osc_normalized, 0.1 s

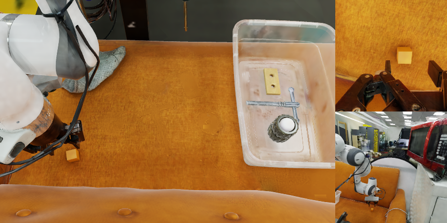R 559 -148 70, -1 1 -100, -25 97 1, 58. Camera 769 104 675, -45 0 -89, 0 100 0

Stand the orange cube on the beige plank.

[0.001, 0.000, -0.064, 0.000, 0.000, 0.000, -0.33]
